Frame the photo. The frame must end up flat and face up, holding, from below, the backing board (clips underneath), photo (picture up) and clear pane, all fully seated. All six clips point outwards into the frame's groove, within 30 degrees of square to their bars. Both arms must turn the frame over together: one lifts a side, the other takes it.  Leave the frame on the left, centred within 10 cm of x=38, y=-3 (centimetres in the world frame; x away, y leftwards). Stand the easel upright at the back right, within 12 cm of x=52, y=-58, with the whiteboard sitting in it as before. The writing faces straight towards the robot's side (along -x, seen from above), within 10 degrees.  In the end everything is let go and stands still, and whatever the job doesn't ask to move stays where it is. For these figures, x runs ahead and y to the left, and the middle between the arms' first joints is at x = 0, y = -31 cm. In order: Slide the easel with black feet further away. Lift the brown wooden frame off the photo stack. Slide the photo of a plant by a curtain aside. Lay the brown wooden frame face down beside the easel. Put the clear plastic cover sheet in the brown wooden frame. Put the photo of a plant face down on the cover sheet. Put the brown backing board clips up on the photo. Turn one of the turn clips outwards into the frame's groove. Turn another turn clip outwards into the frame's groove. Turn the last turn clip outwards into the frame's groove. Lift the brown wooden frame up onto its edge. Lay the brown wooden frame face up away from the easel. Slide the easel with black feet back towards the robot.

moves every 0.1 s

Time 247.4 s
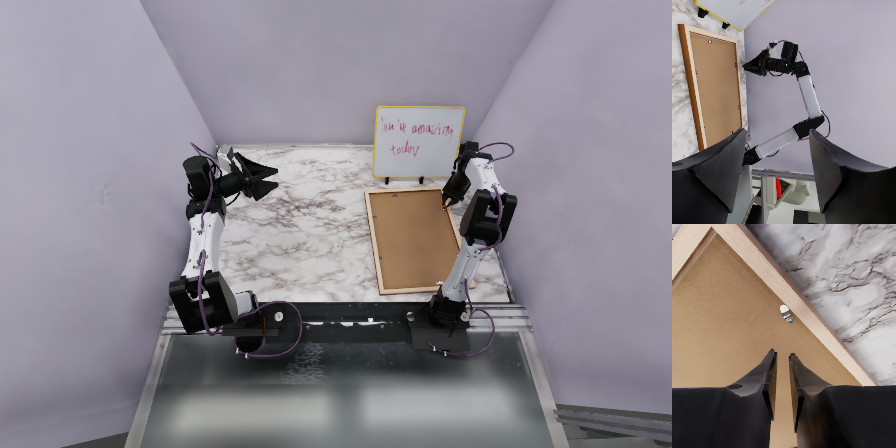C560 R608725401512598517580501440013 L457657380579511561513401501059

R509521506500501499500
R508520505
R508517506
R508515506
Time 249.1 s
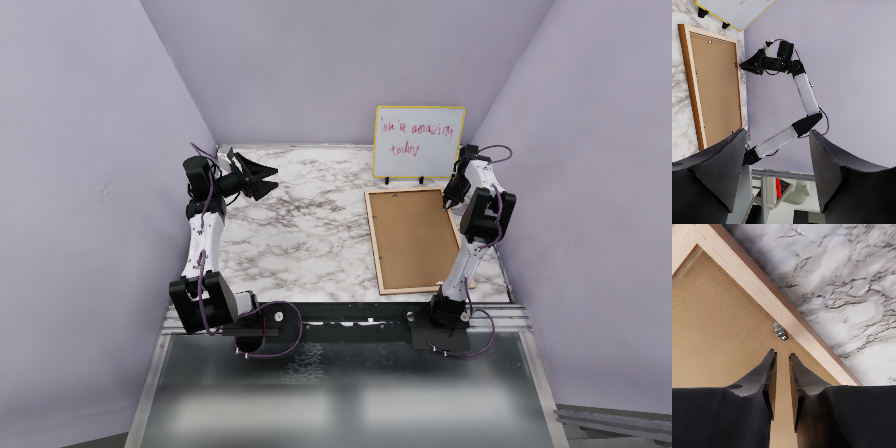C560 R611729403512598517583499444013 L457657380579511561513401501059

R496471501501476500500
R493482498500473501495
R490487496499471502495
R489487498500470503495
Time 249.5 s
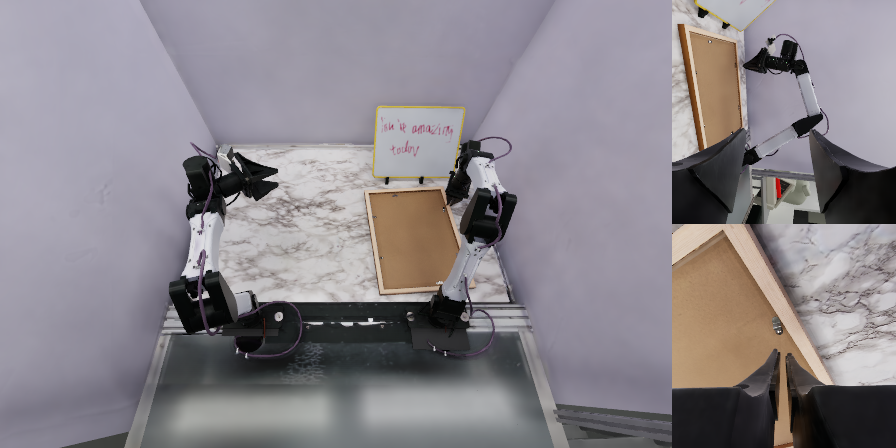C560 R611726403510598518593498463007 L457657380579511561513401501059

R489487499500469503500
R489487499501469503494
R488487500501468503500
R488487501501468503500
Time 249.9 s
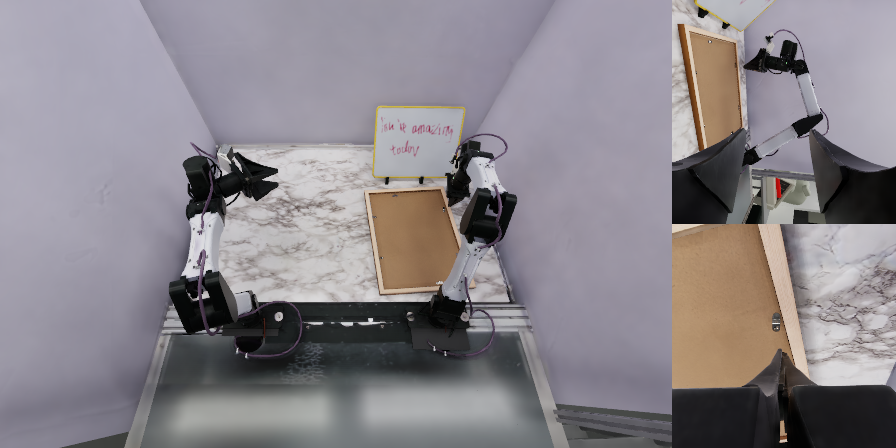C560 R611726402504598519599498489000 L457657380579511561513401501059

R488487501501468503500
R488487501501468503500
R487487502502468503500
R486487503502468503500
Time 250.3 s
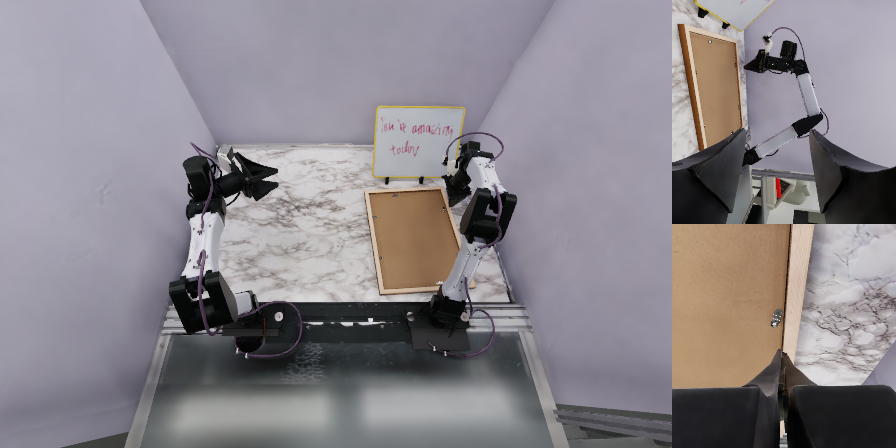C560 R611726401499598518599498516000 L457657380579511561513401501059

R485488502502468503500
R485487502501468503500
R484488502501468503500
R484488502500468502500
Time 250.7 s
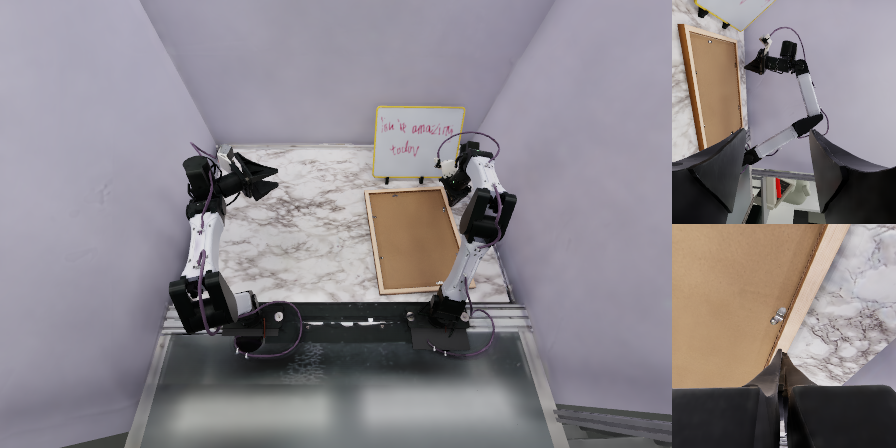C560 R611726401495599516591497542000 L457657380579511561513401501059

R484489503499468501500
R484490502498468500500
R484492502498468500500
R484496500497469499500
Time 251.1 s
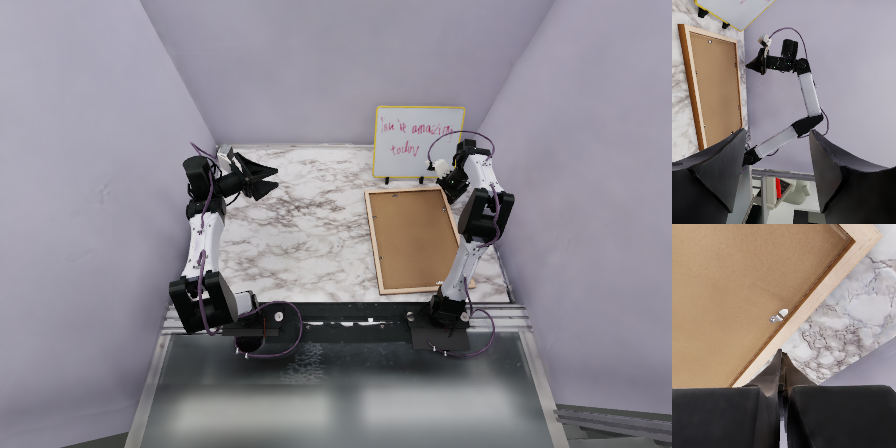C560 R609724402494599514576495565000 L457657380579511561513401501059

R486497499496469499500
R486496500496469498500
R488496500496469498500
R488495500496469497500
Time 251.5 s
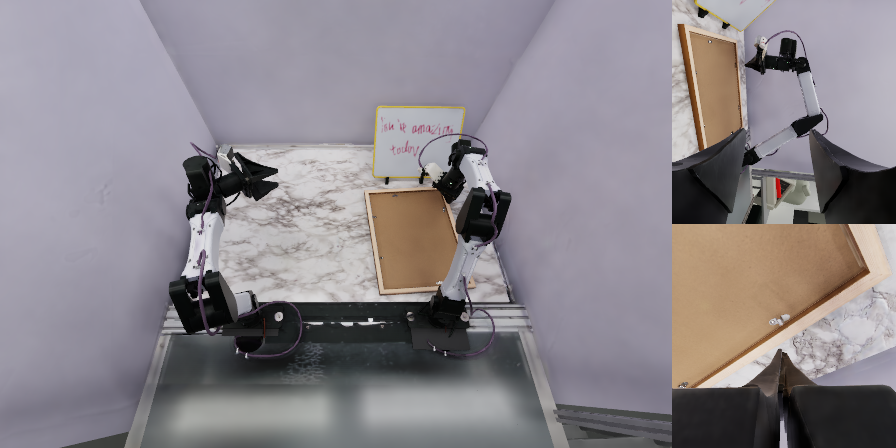C560 R608724402495599510556495583000 L457657380579511561513401501059

R489495499496469497500
R489495499496469497500
R488496499495469497500
R488496499495469497500
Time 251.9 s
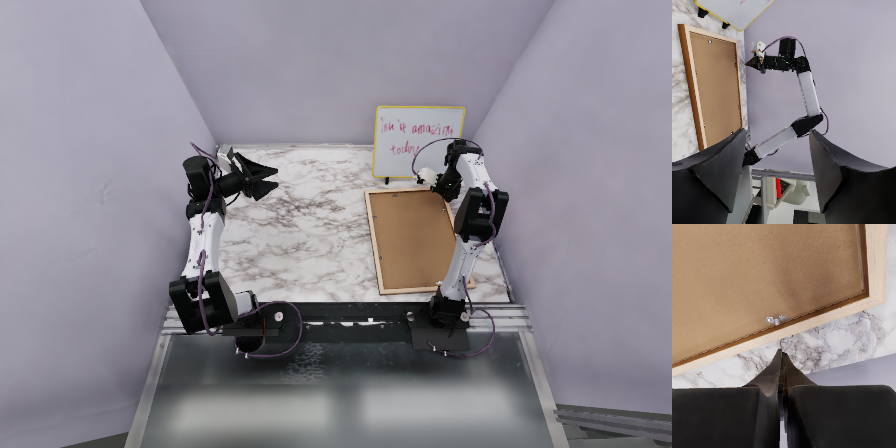C560 R608724403497600507531495595000 L457657380579511561513401501059

R488496498495469497500
R489497502497471497500
R489498504498472497500
R489505501498479498500
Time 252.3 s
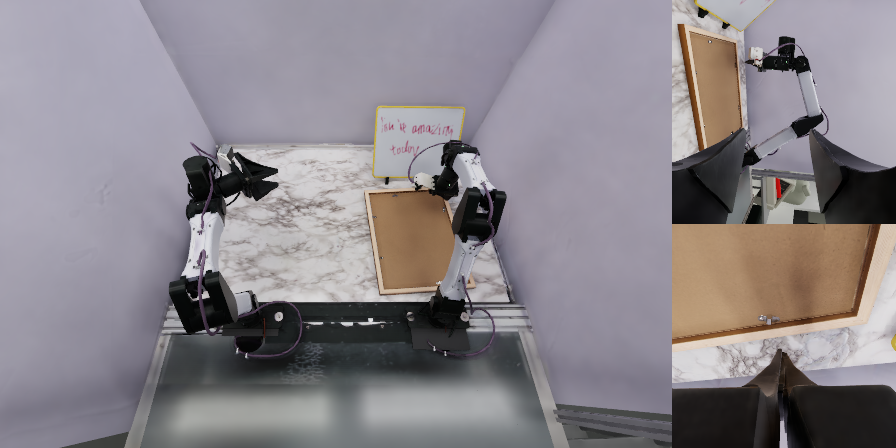C560 R607724404501600505506495600000 L457657380579511561513401501059

R489510497497485499500
R489514494496490501500
R490512495497493501500
R490510496498494502500
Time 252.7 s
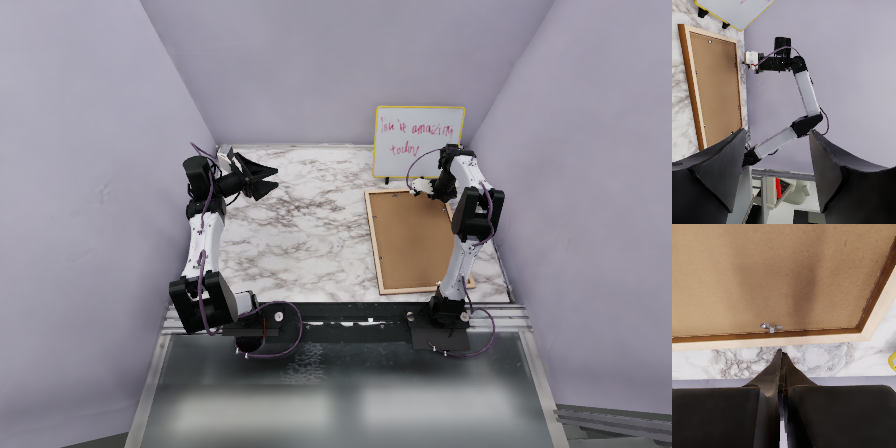C560 R606728403502600502498498600000 L457657380579511561513401501059

R490511495498495502500
R489508496498496502500
R490507496498496502500
R490507496498497502500
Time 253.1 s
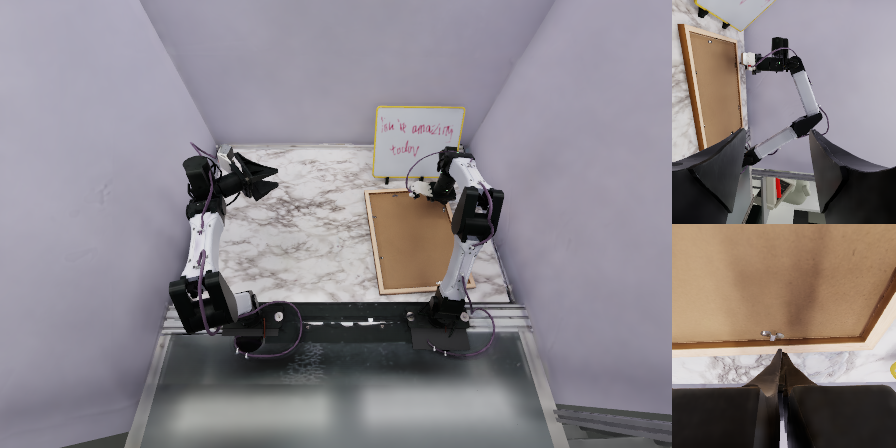C560 R606730403502600502496498600000 L457657380579511561513401501059

R490507495497497502500
R490505495497498502500
R490503496497498502500
R489503496497498502500
R489503496497498502500
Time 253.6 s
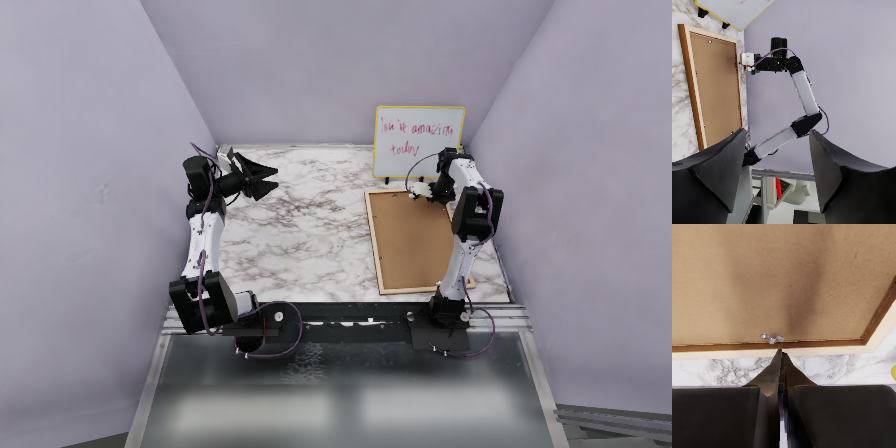C560 R606731403502600502495498600000 L457657380579511561513401501059

R489503496498498502500
R491502496498498502500
R494502495498499502500
R497501495
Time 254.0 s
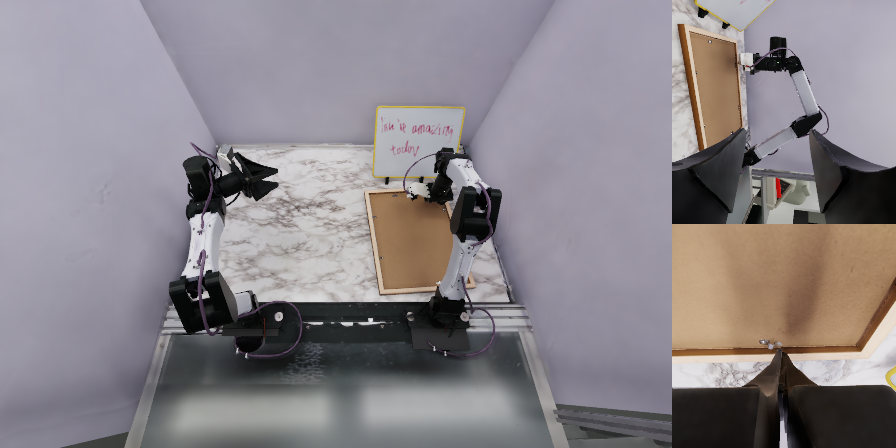C560 R604731403502600502494498600000 L457657380579511561513401501059

R498501495
R498501496
R499500497
hold
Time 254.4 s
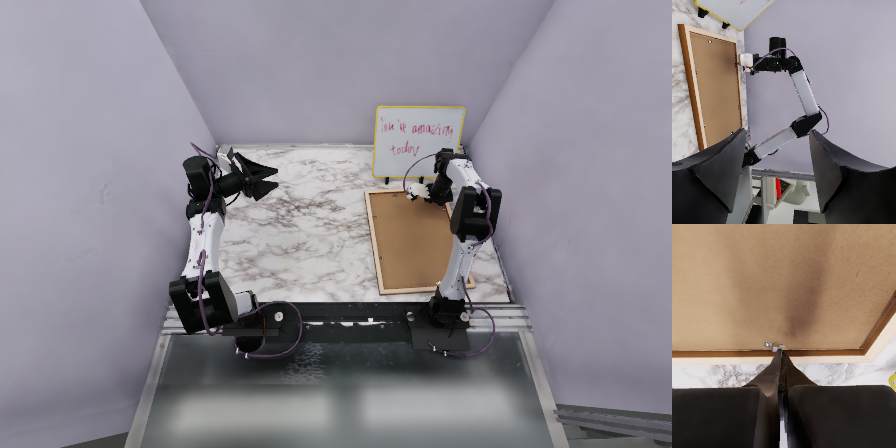C560 R604732402501600500493500600000 L457657380579511561513401501059

hold
hold
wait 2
R501502500
R500506500
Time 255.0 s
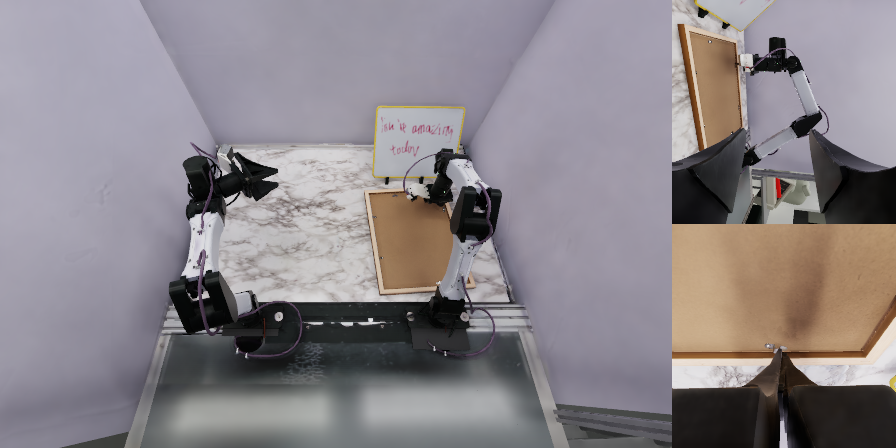C560 R604732402500600499493501600000 L457657380579511561513401501059

R499508500
R500509503
R500509505503500499500
R500510506503500499500
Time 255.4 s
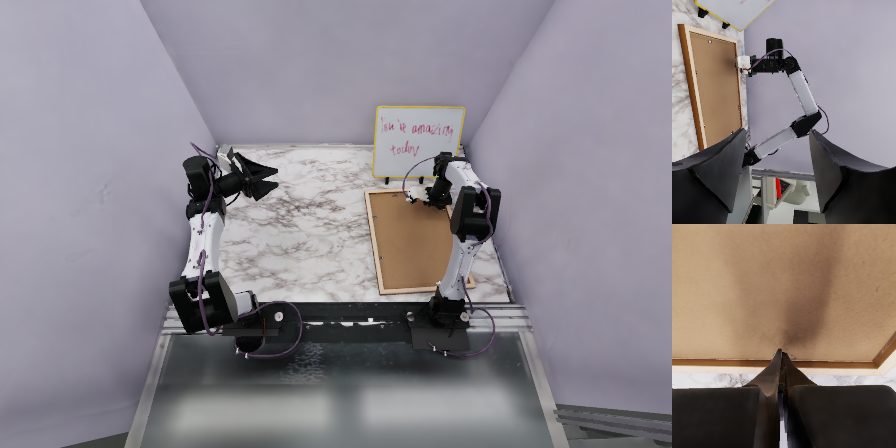C560 R603735400500600497493503600000 L457657380579511561513401501059

R500507506503500499500
R501503508504500499500
R503501509504500499500
R505501509503500499500
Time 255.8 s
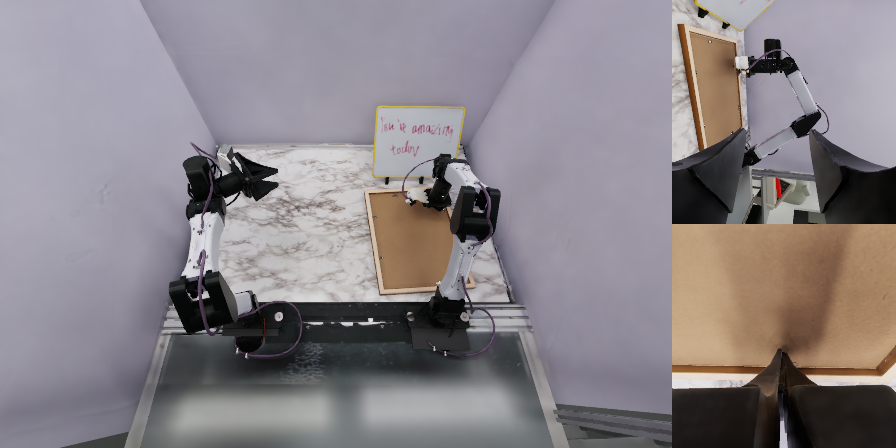C560 R603736399500600497493503600000 L457657380579511561513401501059

R508500509503500499500
R509500509503500499500
R509500510503500499500
R512499510503501499500
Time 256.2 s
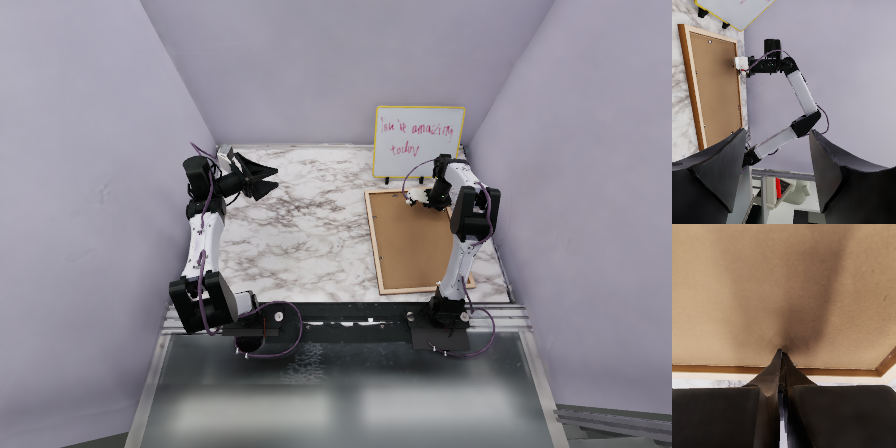C560 R604737399500600497492503600000 L457657380579511561513401501059

R511499510503501499500
R509498510504501499500
R507497511504501499500
R507497511504501499500
R507497511504501499500
R507497511504501499500
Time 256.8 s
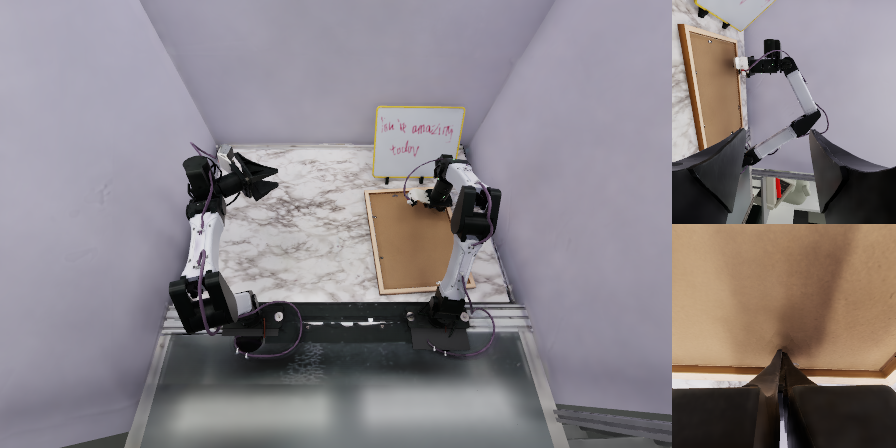C560 R604737399499600497492503600000 L457657380579511561513401501059

R507497511504501499500
R506497510504500499500
R504497508503500499500
R502497505
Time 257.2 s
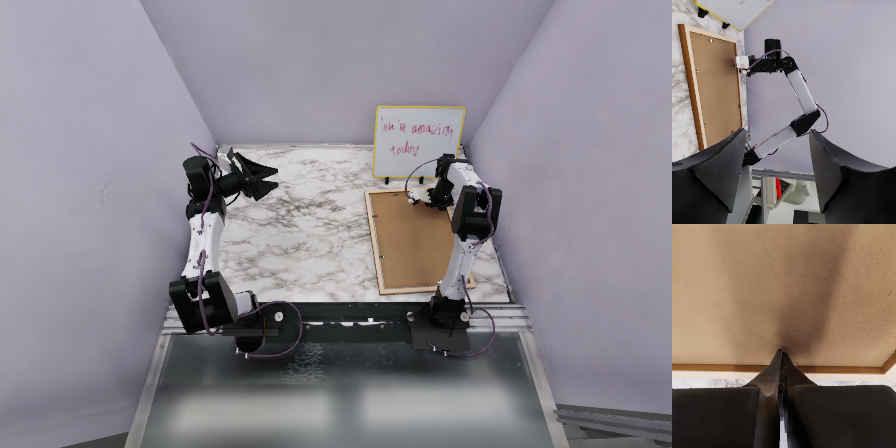C560 R606737400499600498493502600000 L457657380579511561513401501059

R502497505
R501498503
R501499502
hold
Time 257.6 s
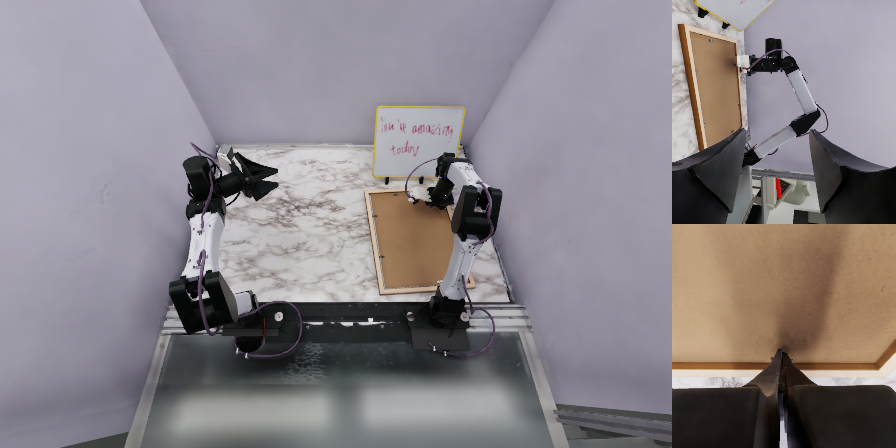C560 R606736401499600499493501600000 L457657380579511561513401501059

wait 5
R499499498
R497498498
R496497497
R494495496499500500500
R493492491497501500500
R493488487495502500500
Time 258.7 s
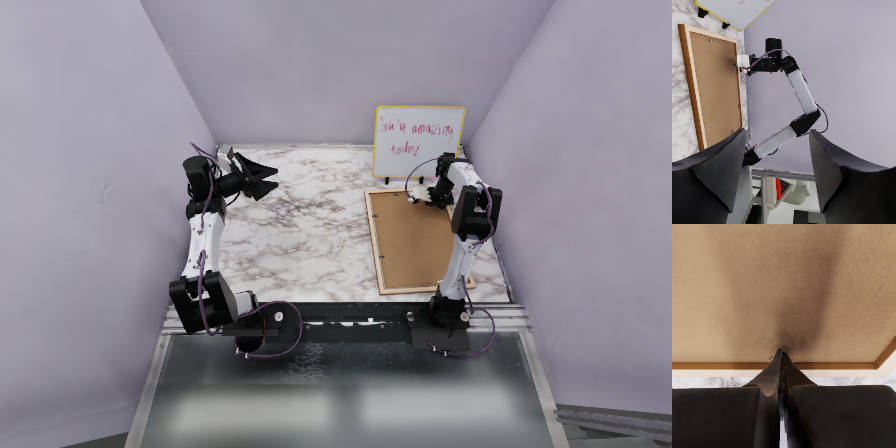C560 R606736402499600499493501600000 L457657380579511561513401501059

R491470492498507501514
R488453497501512502509
R476457496502518505517
R464468490501523507507
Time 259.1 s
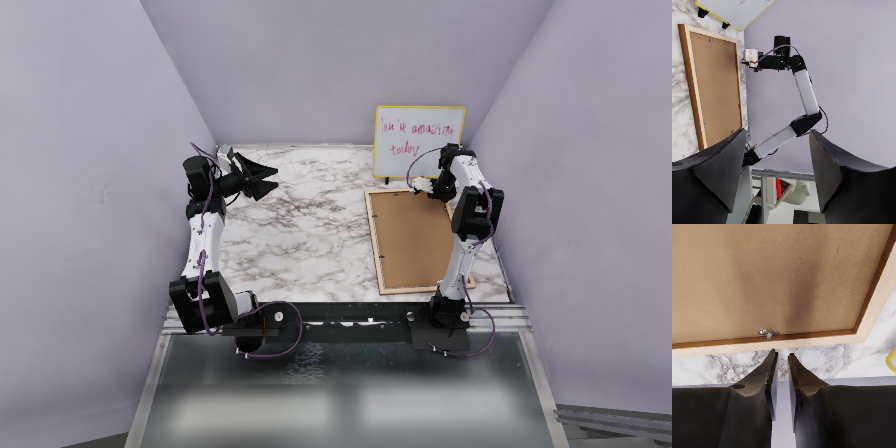C560 R606728405500600504503496600014 L457657380579511561513401501059

R453482482499526509515
R447487482499527511510
R447487483500529512516
R449487484501530512510
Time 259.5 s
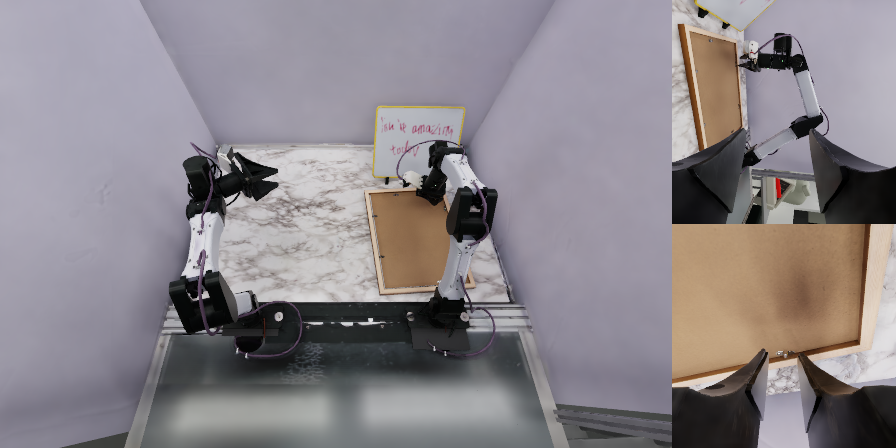C560 R594726404496600505525496597032 L457657380579511561513401501059

R449489484501531512515
R449490485501531512510
R449491485501531512507
R450491485501531511500
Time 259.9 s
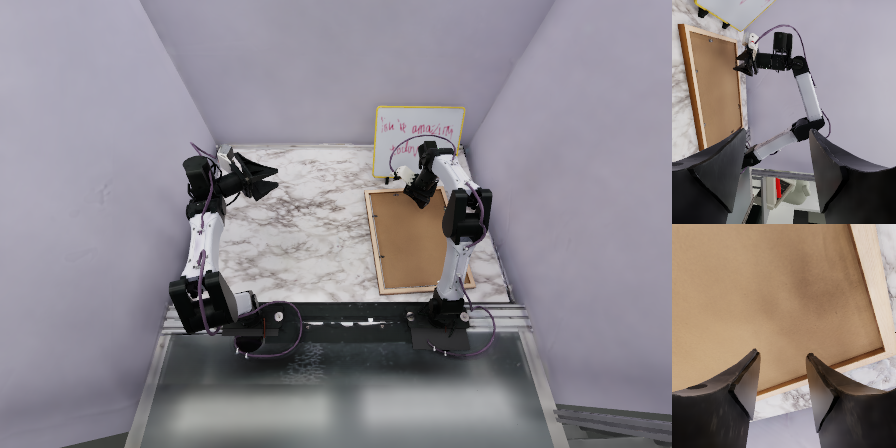C560 R583726402491599508550497587044 L457657380579511561513401501059

R451491484501532510500
R451490483500532508500
R451490484499532506500
R451490485497532504500
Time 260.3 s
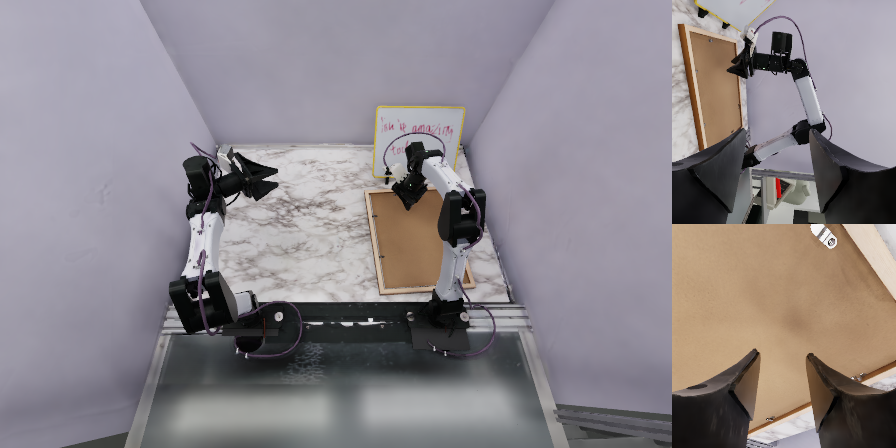C560 R570726399489599511571500570044 L457657380579511561513401501059

R453490486496532502500
R455490488496533501500
R457493488495533500500
R459500484492533499500
